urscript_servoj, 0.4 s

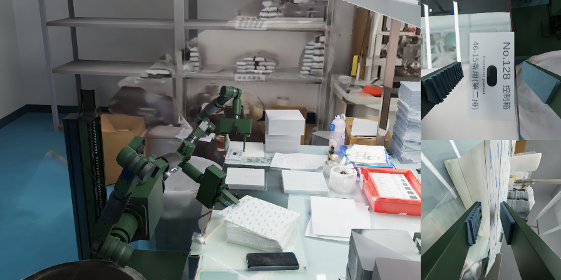R joints 63 82 -16 -103 86 105 18, 517 -267 69, 79 -50 -35, 30 -18 94, 27. L joints -49 40 3 -82 -141 109 43, 476 391 34, 0 -43 -90, -100 7 -3, 86. Torso joints 155. Base. Camera 608 -1779 873, -11 93 -34, 99 12 0
servoj([1.0925, 1.4251, -0.2726, -1.7926, 1.4941, 1.8293, 0.3117]) # right
rq_move(175) # right
servoj([-0.8635, 0.7047, 0.0532, -1.4316, -2.4549, 1.8981, 0.7493]) # left
rq_move(0) # left
set_torso([0.155])
set_base([0.000, 0.000, 0.0000])

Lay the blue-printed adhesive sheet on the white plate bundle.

servoj([1.0931, 1.4250, -0.2723, -1.7913, 1.4884, 1.8318, 0.3116]) # right
rq_move(255) # right
set_base([0.000, 0.000, 0.0001])
